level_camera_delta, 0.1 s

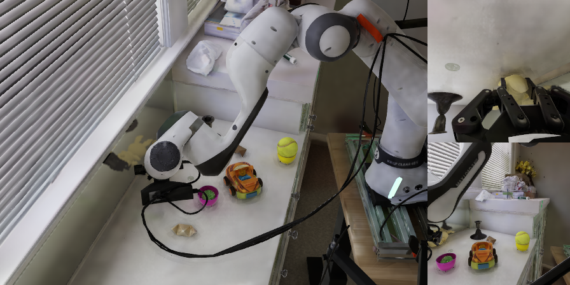R -168 937 989, -17 74 65, -98 -3 -22, 39. Camera 959, 0 64 77, 100 0 0

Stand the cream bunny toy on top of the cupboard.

R523486502500509500461
